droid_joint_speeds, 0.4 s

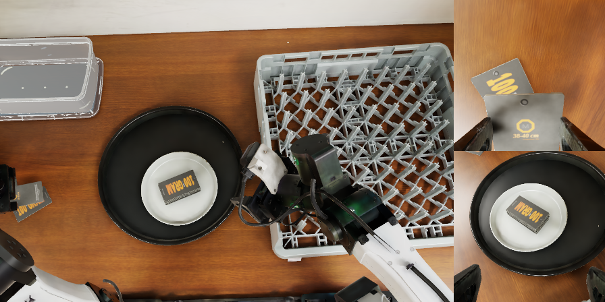R joints 27 62 48 -33 -28 -17, 231 -38 206, 32 70 -63, 85 -51 -13, 78. L joints 45 106 72 -49 0 -57, 265 500 63, 10 9 -99, 98 17 12, 49. Camera 23 -7 900, 37 1 -93, -3 -100 -2

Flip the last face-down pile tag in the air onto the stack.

[0.00, 0.39, 0.01, 0.86, -0.50, 1.08, 0.16, -0.17, -0.80, -0.48, 0.33, 0.50, -0.20, 0.51]
